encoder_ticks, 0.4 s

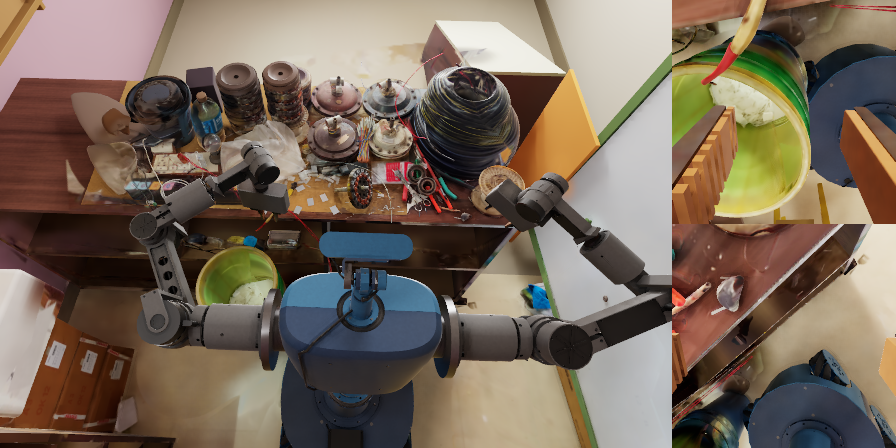R joints 32 23 -114 -86 -92 -90, 385 -409 143, 28 2 -96, -65 -74 -20, 68. L joints -22 63 -81 -102 98 -45, 398 270 66, -7 -1 -100, -17 -99 2, 35. Camera -191 41 1131, 47 2 -88, 4 -100 0
2407,2310,751,1066,999,1025,68,1802,2767,1126,887,3164,1532,35

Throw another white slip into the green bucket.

2407,2310,751,1066,999,1025,68,1807,2967,1363,928,3147,1665,34
